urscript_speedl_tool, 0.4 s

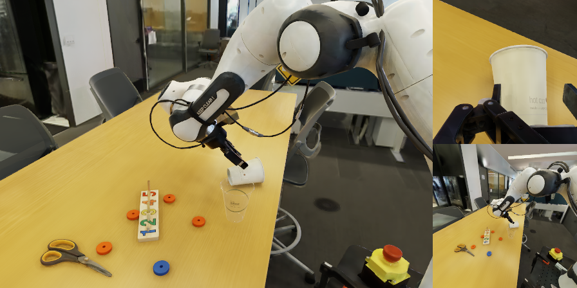R 97 464 862, 69 70 16, 23 0 -97, 71. Camera 555, 1 43 90, 100 -3 0

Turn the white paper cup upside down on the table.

speedl(in_tool([-0.009, -0.010, 0.013, 0.03, 0.01, -0.01]), a=5)
rq_move(50)
